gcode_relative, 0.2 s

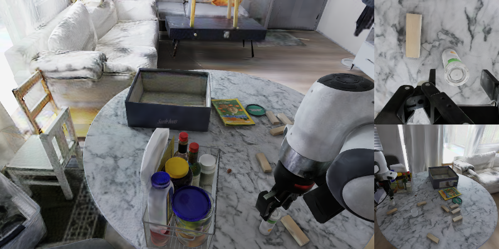R 461 84 96, 0 2 -100, 17 98 1, 63. Camera 370 459 596, 58 -51 -63, -62 -78 6

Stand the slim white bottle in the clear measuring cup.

G91 G1 X-2.4 Y-0.5 Z-5.8 A0.0 B0.0 C0.0 S62.1
